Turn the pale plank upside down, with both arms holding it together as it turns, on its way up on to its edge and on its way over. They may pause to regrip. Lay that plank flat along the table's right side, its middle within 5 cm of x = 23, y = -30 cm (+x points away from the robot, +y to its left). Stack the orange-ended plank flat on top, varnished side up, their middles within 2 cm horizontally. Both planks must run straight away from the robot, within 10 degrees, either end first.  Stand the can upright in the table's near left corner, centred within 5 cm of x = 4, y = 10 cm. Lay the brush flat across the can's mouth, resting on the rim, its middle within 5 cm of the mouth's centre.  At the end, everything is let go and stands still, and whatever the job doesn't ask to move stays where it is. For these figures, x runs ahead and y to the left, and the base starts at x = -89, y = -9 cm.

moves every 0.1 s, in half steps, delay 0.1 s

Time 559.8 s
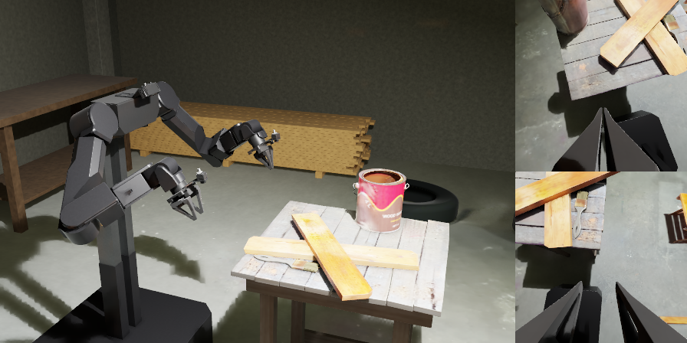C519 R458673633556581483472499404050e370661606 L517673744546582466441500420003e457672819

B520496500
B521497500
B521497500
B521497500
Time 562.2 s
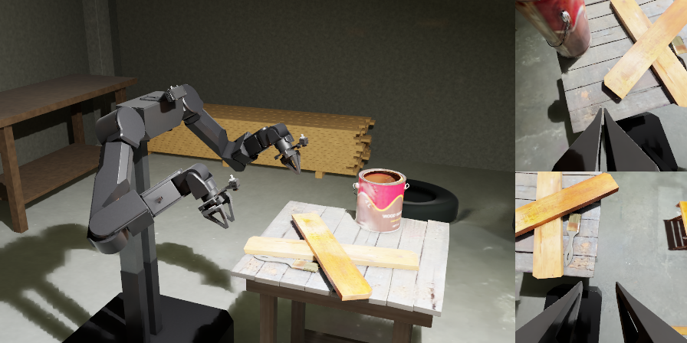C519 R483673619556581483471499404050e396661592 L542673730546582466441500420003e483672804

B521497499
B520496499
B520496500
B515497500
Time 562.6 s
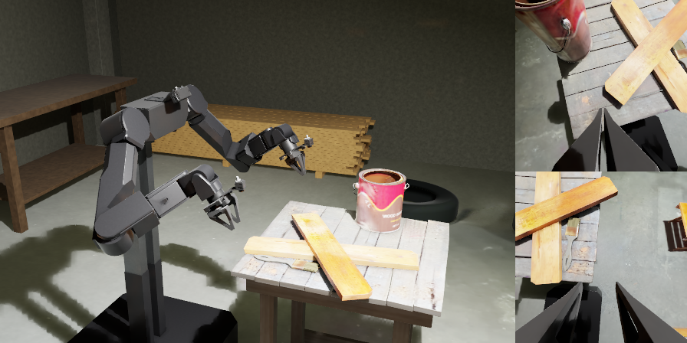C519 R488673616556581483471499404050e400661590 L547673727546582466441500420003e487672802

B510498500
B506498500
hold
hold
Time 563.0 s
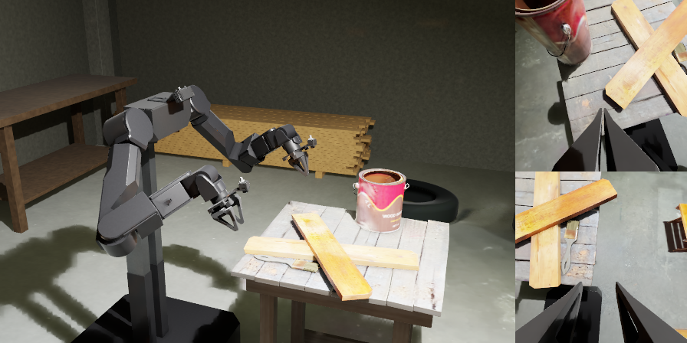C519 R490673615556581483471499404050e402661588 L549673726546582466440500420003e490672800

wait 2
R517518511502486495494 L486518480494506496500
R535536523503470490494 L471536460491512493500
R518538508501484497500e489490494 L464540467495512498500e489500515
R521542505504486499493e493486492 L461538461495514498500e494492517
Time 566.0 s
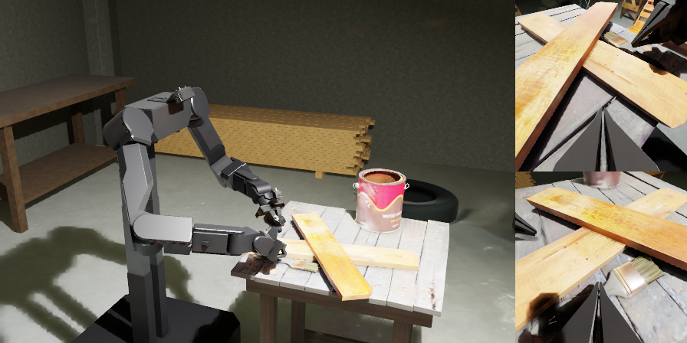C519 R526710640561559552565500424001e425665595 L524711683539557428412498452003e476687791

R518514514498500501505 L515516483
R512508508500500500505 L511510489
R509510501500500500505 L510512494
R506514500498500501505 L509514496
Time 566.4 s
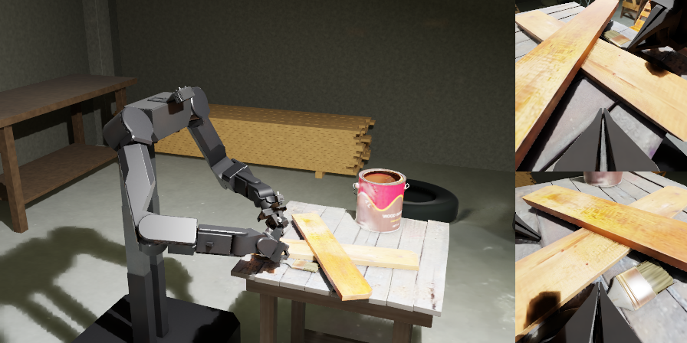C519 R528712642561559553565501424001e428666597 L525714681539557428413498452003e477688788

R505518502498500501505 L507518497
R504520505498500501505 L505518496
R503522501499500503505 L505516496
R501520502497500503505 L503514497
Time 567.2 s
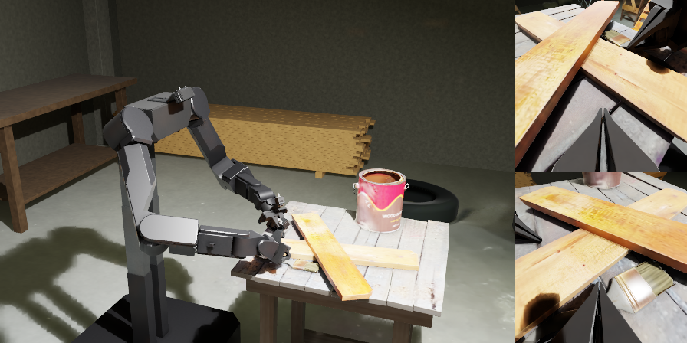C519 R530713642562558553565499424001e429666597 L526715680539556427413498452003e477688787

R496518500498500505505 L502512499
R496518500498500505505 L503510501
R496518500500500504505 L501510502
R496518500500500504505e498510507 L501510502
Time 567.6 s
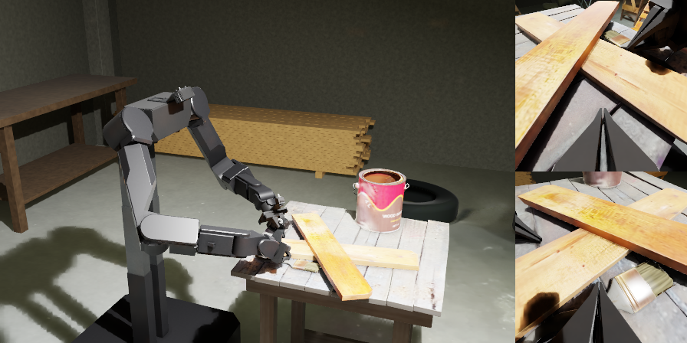C519 R530713642562558553566499425001e429666598 L526715680540556427412499452003e478688787

R496518500500502504505 L501510504
R496518500499502503505 L501512504
R494518500499502503505 L501510504
R491516499500500504505 L501512504
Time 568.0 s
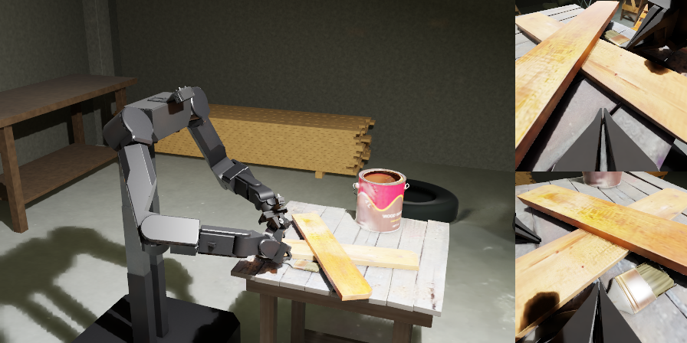C519 R530713642562558553566499425001e429667598 L526715680540556427412499452003e478688787

R492516501500500504505 L501512504
R486508508500502504505 L499504503
R478500515500502504505 L499498503
R466498528501498502505 L496496501
R458498540502496499505 L494496500
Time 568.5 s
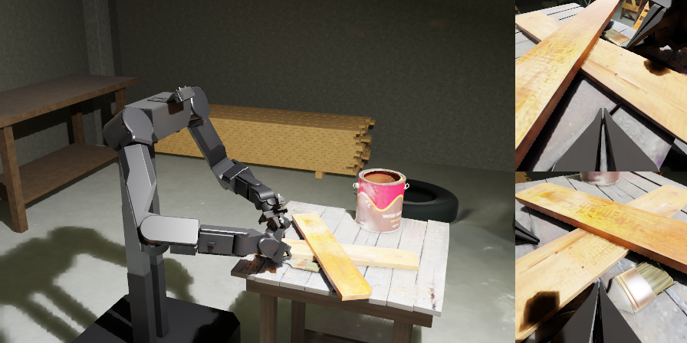C519 R530713643562560551564499423001e428668598 L526715680539557428412499452003e478688787

R453498540502496499505 L490496497
R452498547502494499505 L490494495
R455496550502494499505 L480492488
R457494549502494499505 L470490484
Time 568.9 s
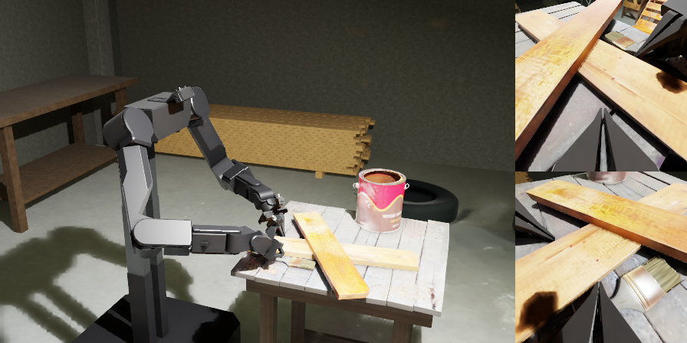C519 R524714649562560551564500423001e423670599 L526715680540557429413500451003e478688786

R459492544501496497505 L457488478
R458490540501494497505 L446488478
R450488543501492497505 L431486482494506500500
R443490541501492497505 L417486485494508500500
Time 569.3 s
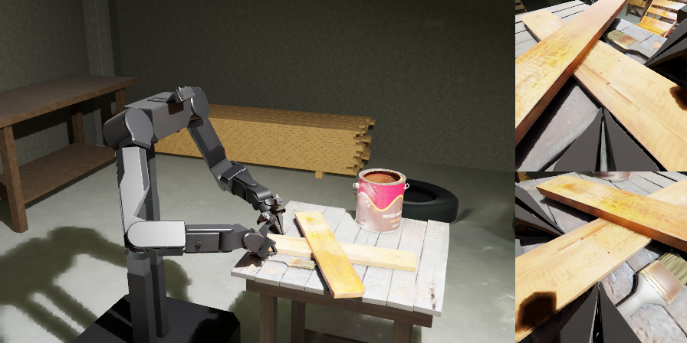C519 R518715652562561549562499422001e418673599 L525715680543558431415502448003e476689785

R438488544503492497505 L409484488493510503500
R434490545504492499505 L408482489493510503500
R442490538504490499505 L420482499494510502500
R451488530506490498505 L433482505493510503500
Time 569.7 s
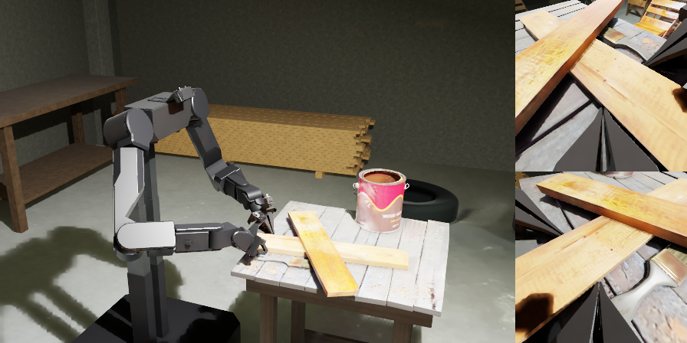C519 R510715654562562548562499421000e411673598 L516715681544558432415503447002e471691788

R460486513504492499505 L449478511493510503500
R466484500503494497505 L459478520494508502500
R475460490503494497505 L470458522496506500500
R481440479501498497505 L480440527
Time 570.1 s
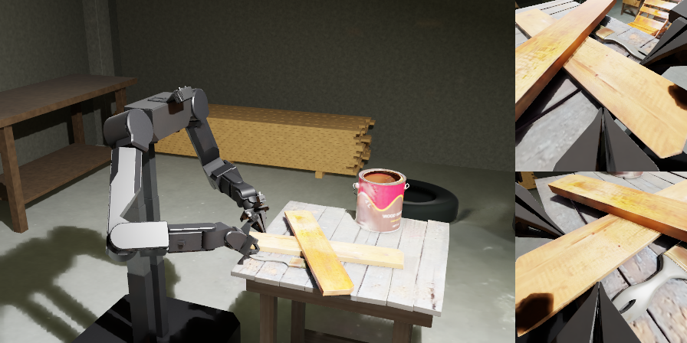C519 R503714656560561552565501424000e406672596 L509714684540559430413501451003e468690792

R491412471498500494505e475474475 L490414525495500498500
R494396472498500494505e479470474 L494402524492500497500e498490522
R501420485499498492505 L494424513492502495500
R501454491498498490505 L496456506492502497500
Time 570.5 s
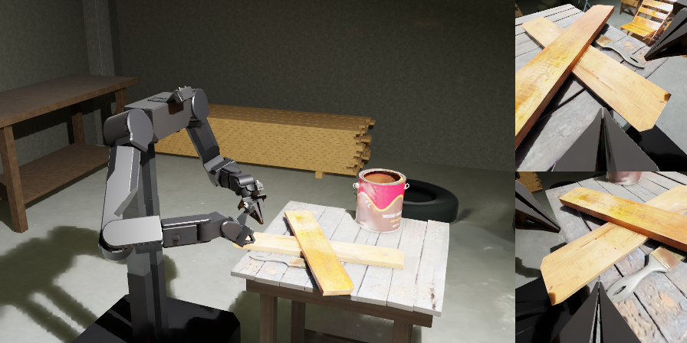C519 R500703653559562553565503424000e403669593 L507703688540559429413500451003e468689796

R503476492500500494505 L494482507
R502480493498500494505 L496486506
R502480493498500494505 L496486506
R502480493498498494505 L495486504
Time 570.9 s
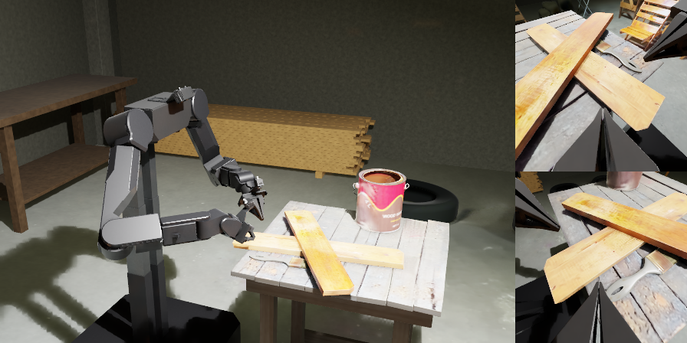C519 R500701653559561553565502424000e402668592 L507701688539558428412500452003e468688796

R500486494499500496505 L495488504
R502492495499500498505 L496494501
R502494499499500498505 L496498501
R502498499500500500505
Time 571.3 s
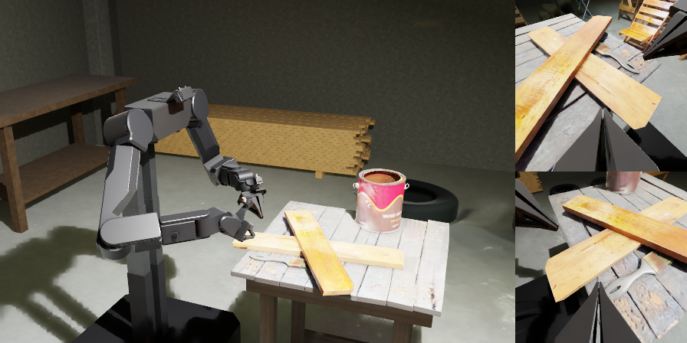C519 R500699652560560553566501424000e402667592 L507700689539557428412500452003e468688797

R502498499500500500505
R502498499499500498505
R502498499500500500505
R500500500500500500505
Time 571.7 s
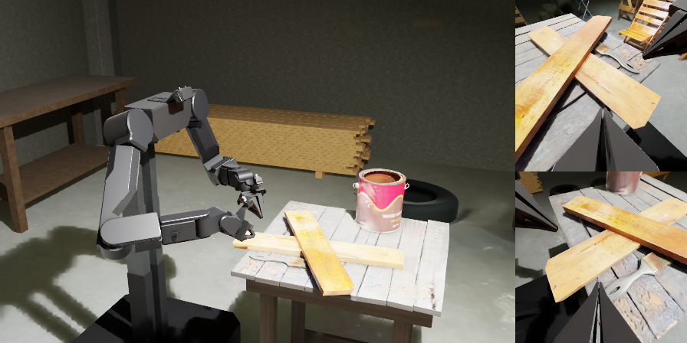C519 R500699652560560553566500424000e402667592 L506700689539557428412500452003e468688797

R502500499500500500505
R500500500500500500505
R500500500500500500505
R503502497500510500508 L527500513508502503500
R507504495500518500508 L555500526516504507500
R501506504501520502506 L587494537520502501500
R492512514503512503500 L580494524514498497500
R497506520504512500508 L570504526516500502500
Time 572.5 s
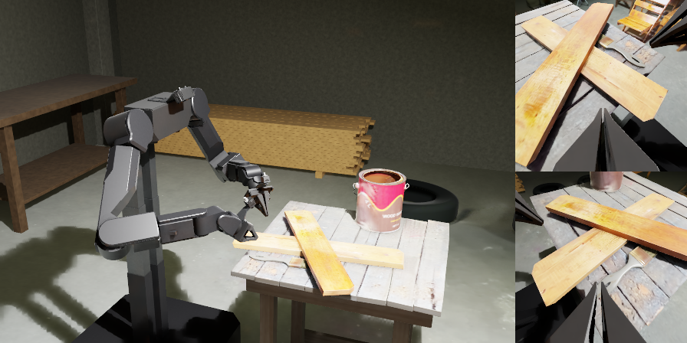C519 R502699648566561543555499417006e400668593 L513699693534564431410499456003e475683800

R502506516504518499508 L568508527520504507500
R501508519504518500505 L598500537522500502500
R496508523505510502500 L577500526513498501500
R501506519504512500507 L573504527516498502500
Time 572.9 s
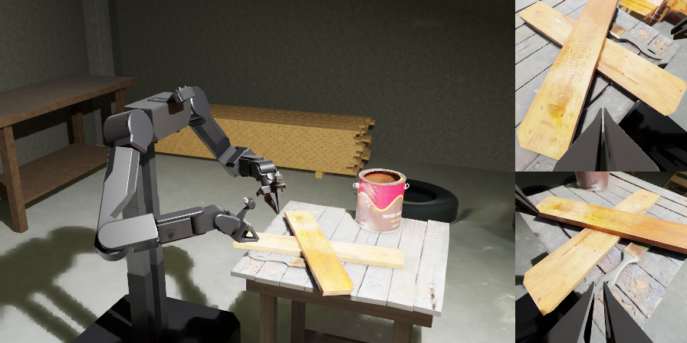C519 R503699647571561534544498410013e399672596 L523699698528573438409500459003e483677801

R502508512504518500507 L572506530520502507500
R501510519507520502505 L596498538521500505500
R498508522504512500500 L574500529514498503500
R501506519504512500507 L569506529515498505500
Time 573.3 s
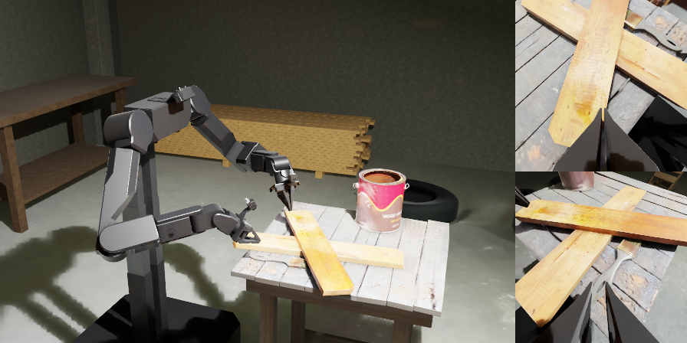C519 R504700646575561524532498405019e399676599 L535699703523580445407501462003e491670800

R502508512504518500507 L567508530520502507500
R502510516506520500500 L594500536522500507500
R499508524504512500500 L574496529515498505500
R499508520505512502507 L571506533517498504500
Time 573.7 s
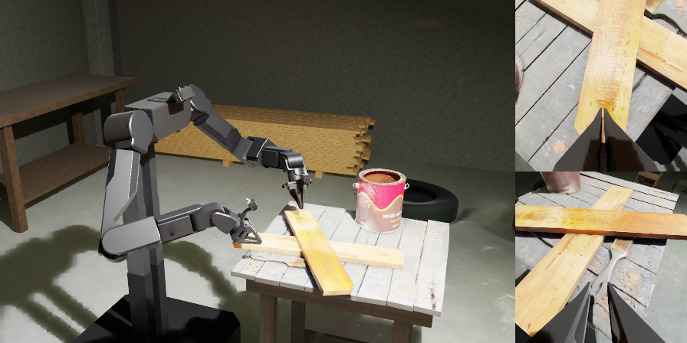C519 R505700645578561514519498402025e399680604 L545699708517587454406501466003e498664799

R502508512504518500507 L569510533520502507500
R502512516504522500505 L587504537520498507500
R503514518505526502508 L575518527513496506500
R505512517507530502507 L549546515510498505500e528474474
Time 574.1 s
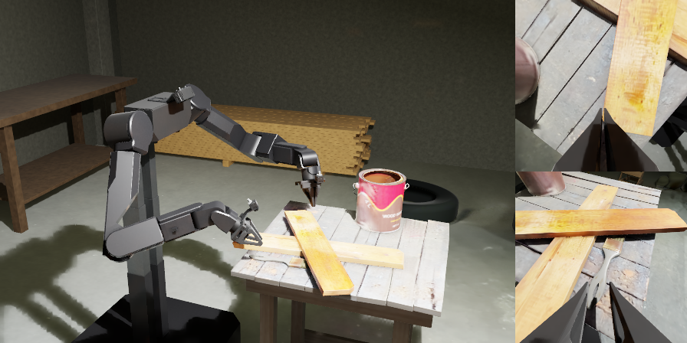C519 R507700643580560501503497400032e400685609 L557700715513592464405501469003e504658796

R505514519507532502511 L519566504507498506500e515494479
R505518519507532502508 L508568505508498503500
R505524519506532504511 L482540498
R506532515505532507507 L453524495
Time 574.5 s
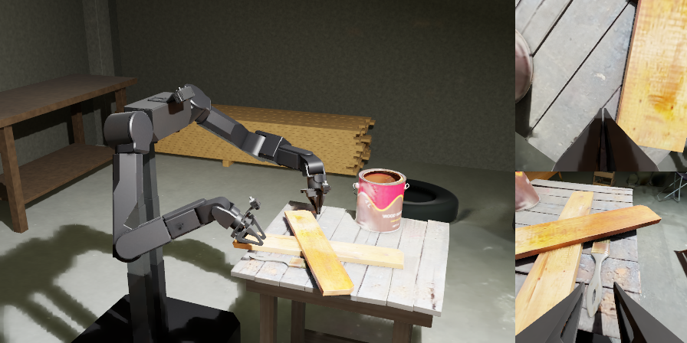C519 R508699641579558481478498403044e404691619 L560709716512594467405501468003e506657794

R502532521507516506500e511528556 L425514490
R501528523505502507500e500516534 L424500491499502498500
R494524511504502505500 L427496488499494498500
R496520506 L428494485497488499500
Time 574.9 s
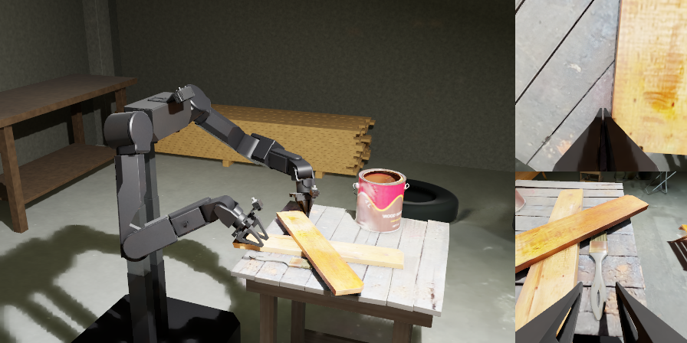C519 R509700642576560474468499405049e407695627 L548713716511594469407500464003e501661797

R495520510 L430494480497486499500
R494520513 L436494480497486499500
R497514510 L443494475497486497500e484518502
R500506504 L444494472497484497500e490516495
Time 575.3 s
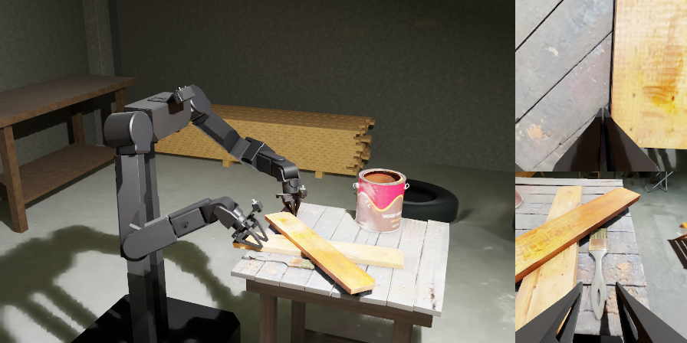C519 R509702643575561474468500405049e406696628 L537712715516594471413500451003e495666800

R499504503 L459470477
L476446483
L512426487495500498500
L537416490493496494500e537454503
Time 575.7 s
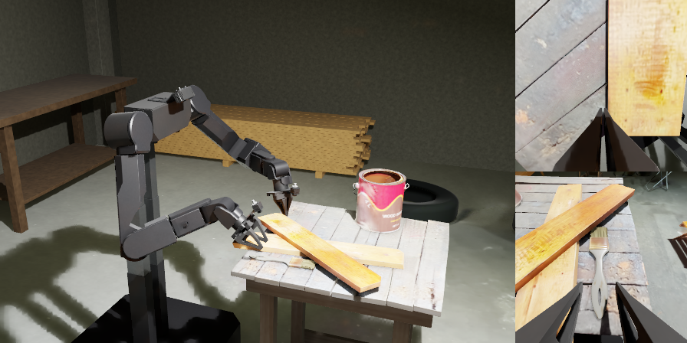C519 R509703643575561474468500405049e406696628 L529708713516595472415499447003e495666801

L543430496495496491500e541448506
L548438503498496490500
L542446499496494495500
L552438497493492494500
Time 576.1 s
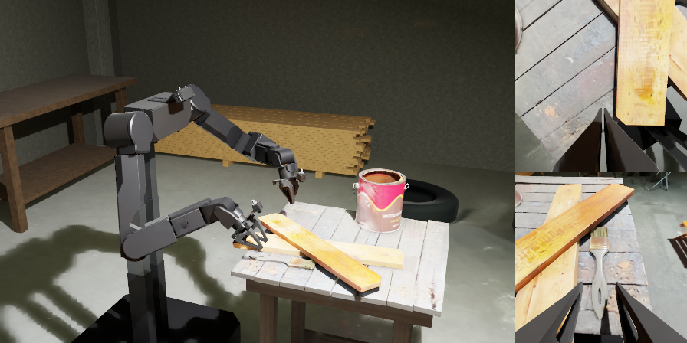C519 R509703643575561474468500405049e406696628 L535697713519593470417499445003e500659802

L548448496495494491500e532452500
L552454501497492493500e533444502
L556454512502490495500
L565442507496488495500
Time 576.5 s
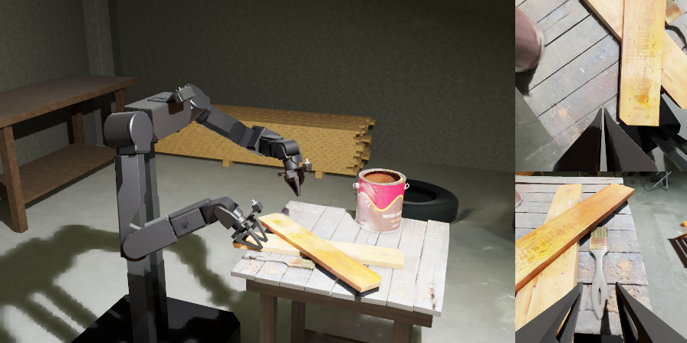C519 R509703643575561474468500405049e406696628 L542687713523591467418500443003e504652802

L551458504496492495500
L551456504496490495500e523454498
L555450504497490497500e527444498
L573434512498488490500
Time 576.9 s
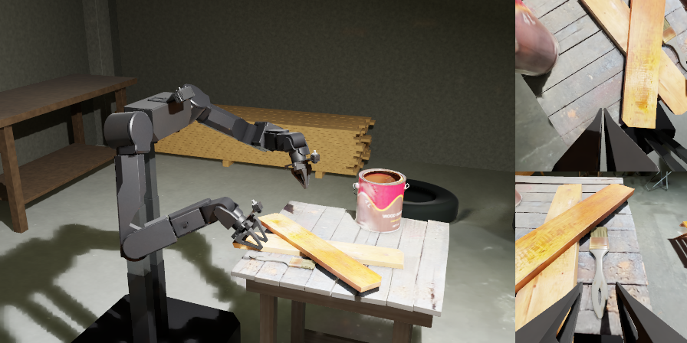C519 R509703643575561474468500405049e406696628 L549679713525590465421498439003e507647802

L555456509498490494500
L552466506497492497505
L564458499497492497505e523456487
L577446500496488495500e528446483
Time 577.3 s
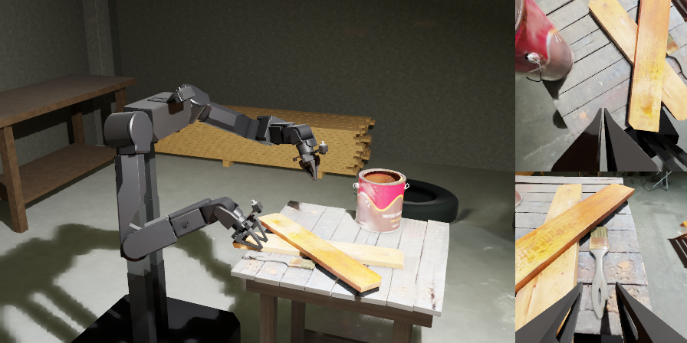C519 R509703643575561474468500405049e406696628 L557672714529589464423499436004e510641801

L585450497500490494514
L581470494499492498514
L579480488498492501509
L580482484497494499521
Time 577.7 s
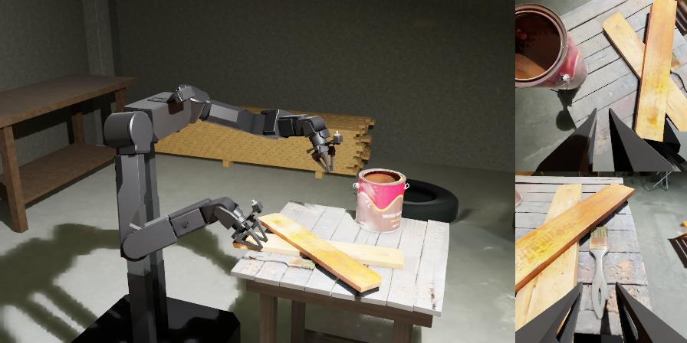C519 R509703643575561474468500405049e406696628 L570664713533587464426501433018e515634797

L587488486498494501521
L584492484501494502512e529462448
L561494491500492500500e522466462
L553492499502494499522
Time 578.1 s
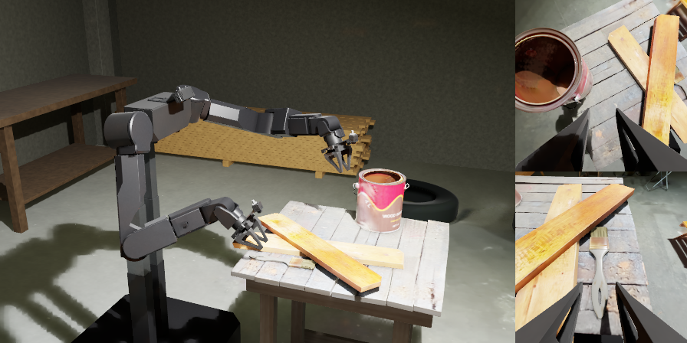C519 R509703643575561474468500405049e406696628 L583662709533587463426499433038e519630789

L547496494502496499522
L548494490500494500512
L539490491
L535492495
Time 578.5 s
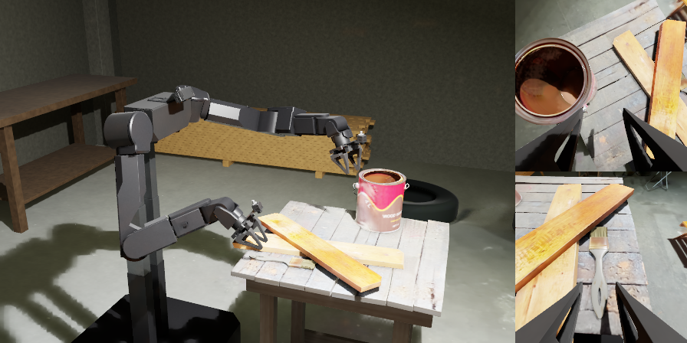C519 R509703643575561474468500405049e406696628 L590662707533587463427499432059e521627784

L533492498
L528490495
L526490494
L526490494
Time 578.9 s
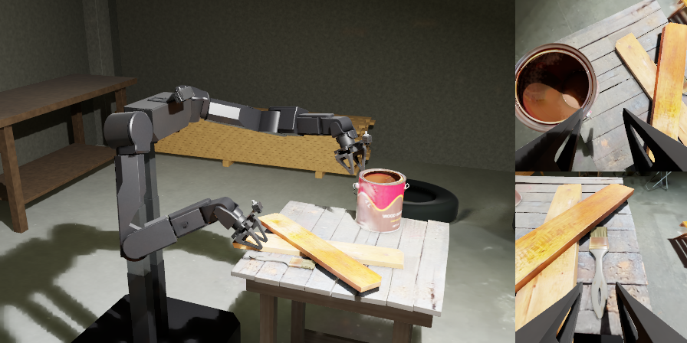C519 R509703643575561474468500405049e406696628 L593663707533587463427499432059e522626781

L526490496
L523488498
L517488500
L511490500
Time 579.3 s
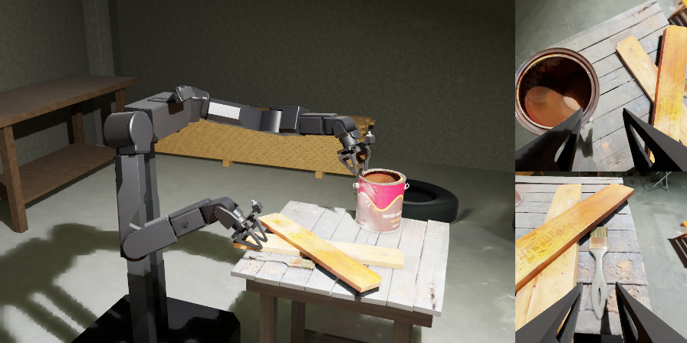C519 R509703643575561474468500405049e406696628 L596663706533587463427498431059e523625778

L509490496
L510490498
L507490497
L504496499
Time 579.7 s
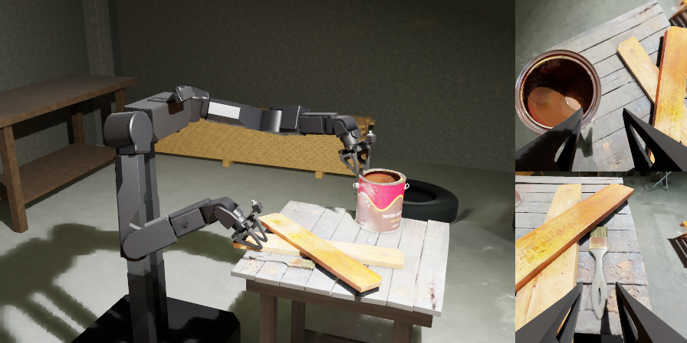C519 R509703643575561474468500405049e406696628 L597662706534587463428499431059e523625778

hold
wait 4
R521518494500498500500 L512518493
R542538486 L525536486
R548548481500498504500 L528550485
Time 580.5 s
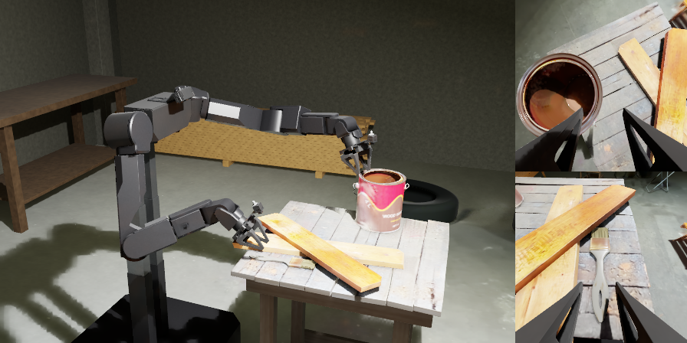C519 R511705643576561475469500405049e407696628 L599663705535586463427500431059e524624775

R552534473 L528550489
R544522476499500498496 L526542496
R538520481 L523536498
R531516486 L517532495
